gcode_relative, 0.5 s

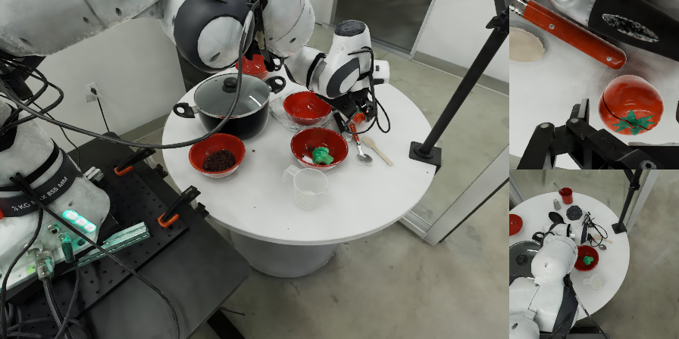R 814 -202 28, 39 -10 -91, 25 97 0, 83. Camera 61 -467 594, 45 47 -75, 69 -72 -4

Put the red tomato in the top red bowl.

G91 G1 X0.2 Y-0.4 Z-0.2 A0.0 B0.0 C0.0 S83.3
